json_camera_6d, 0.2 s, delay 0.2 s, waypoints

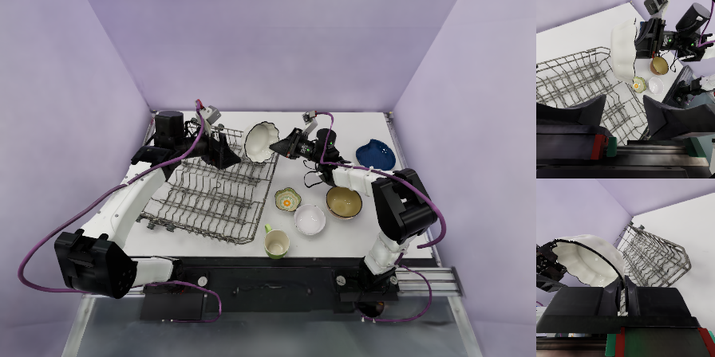R 21 -113 833, -80 -44 40, 46 -4 89, 7. L -117 -78 740, 77 -20 60, 63 42 -66, 80. Camera 857, 0 -51 -86
{"right": {"position": [0.021, -0.113, 0.833], "rotation": [0.371, -0.899, -0.234, 0.464, -0.039, 0.885], "gripper": 0.007}, "left": {"position": [-0.117, -0.078, 0.740], "rotation": [0.117, -0.886, -0.448, 0.625, 0.416, -0.660], "gripper": 0.080}}

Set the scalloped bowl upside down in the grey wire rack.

{"right": {"position": [0.021, -0.112, 0.835], "rotation": [0.374, -0.900, -0.226, 0.471, -0.026, 0.882], "gripper": 0.000}, "left": {"position": [-0.089, -0.093, 0.761], "rotation": [0.108, -0.886, -0.451, 0.633, 0.411, -0.656], "gripper": 0.080}}
